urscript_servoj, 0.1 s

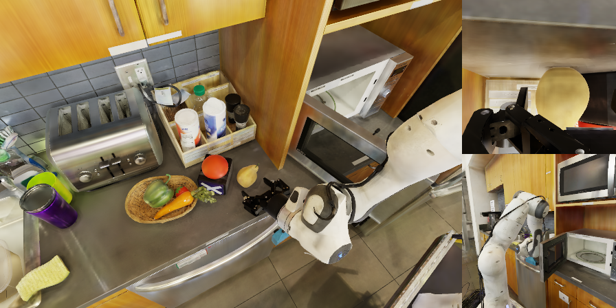R joints -34 32 51 -138 -149 123 145, 603 147 35, 91 -9 -41, 10 99 1, 86. Camera 337 463 769, 46 -38 -81, -64 -77 0
servoj([-0.5919, 0.5565, 0.8973, -2.4156, -2.6010, 2.1409, 2.5317])
rq_move(1)

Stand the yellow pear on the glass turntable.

servoj([-0.5589, 0.6482, 0.8544, -2.3251, -2.6304, 2.1381, 2.5040])
rq_move(0)
